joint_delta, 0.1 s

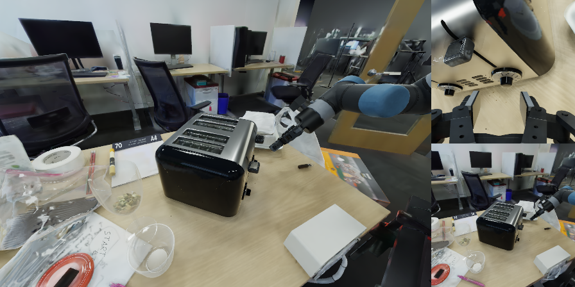R joints -214 -66 124 -135 -42 -61, 545 11 113, 30 70 -65, 45 -70 -55, 43. Camera 324 455 424, 64 -52 -56, -62 -78 2

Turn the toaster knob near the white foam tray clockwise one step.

R498495499506500497501
